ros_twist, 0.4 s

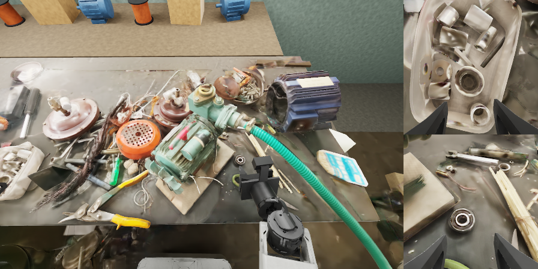R 492 -251 42, 84 11 -53, 14 -99 1, 48. L 416 503 71, 56 14 -82, 26 -97 0, 47. Camera 321 -110 556, 50 2 -87, 1 -100 -1

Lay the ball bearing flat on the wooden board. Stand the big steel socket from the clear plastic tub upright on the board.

right_twist: {linear: {x: 0.046, y: 0.017, z: -0.056}, angular: {x: -0.02, y: 0.12, z: -0.20}}
right_gripper: {position: 0.049}
left_twist: {linear: {x: 0.036, y: 0.014, z: -0.052}, angular: {x: 0.00, y: 0.00, z: 0.00}}
left_gripper: {position: 0.047}
